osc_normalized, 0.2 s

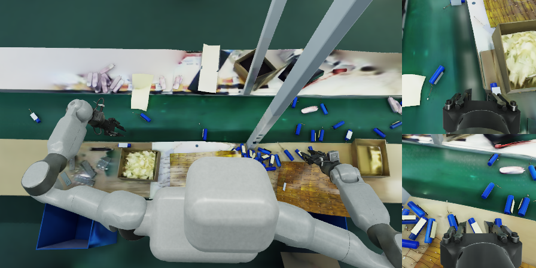R 330 -514 83, 52 15 -84, 27 -96 -1, 41. L 411 431 85, -4 -43 -90, -99 13 -2, 28. Camera 16 6 1336, 30 1 -95, 2 -100 -1

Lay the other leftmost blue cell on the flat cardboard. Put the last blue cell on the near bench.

[-0.014, 0.182, 0.002, 0.000, 0.027, -0.001, 0.06, 0.141, -0.089, -0.036, 0.114, -0.047, -0.143, 0.06]
